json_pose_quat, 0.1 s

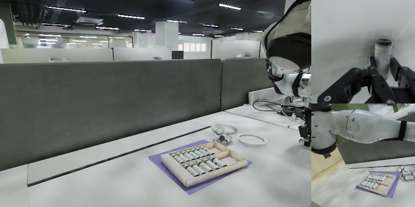R 377 -492 25, -1 -1 -100, -31 -95 1, 23. Camera 145 492 404, 81 -54 -23, -56 -83 -2
{"arm": {"position": [0.377, -0.492, 0.025], "rotation": [0.004, 0.987, -0.159, -0.002], "gripper": 0.023}}

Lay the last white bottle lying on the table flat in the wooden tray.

{"arm": {"position": [0.393, -0.432, 0.056], "rotation": [-0.010, 0.999, 0.047, -0.014], "gripper": 0.000}}
